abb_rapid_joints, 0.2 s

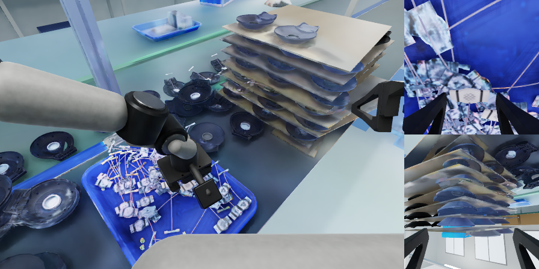R joints 51 72 126 -142 7 -67 -67, 324 -243 262, 77 4 -63, -3 100 4, 89. L joints -91 55 -105 -127 -14 7 -58, 318 95 37, 0 1 -100, -53 85 1, 52. Torso joints 480. Base. Camera 64 60 466, 70 -1 -72, 0 -100 0
T_ROB_R: MoveAbsJ [51.1,72.1,125.5,-142.1,6.7,-66.7,-67.2], vmax, fine, tool0;
T_ROB_R: g_MoveTo 89.1;
T_ROB_L: MoveAbsJ [-91.2,55.2,-104.7,-127.3,-14.2,7.4,-57.5], vmax, fine, tool0;
T_ROB_L: g_MoveTo 52.1;
Set_torso [480.0];
Set_base [0.0,0.0,0.0];

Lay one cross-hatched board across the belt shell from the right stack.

T_ROB_L: MoveAbsJ [-90.9,54.9,-105.0,-127.2,-14.4,7.8,-57.2], vmax, fine, tool0;
T_ROB_L: g_MoveTo 48.1;
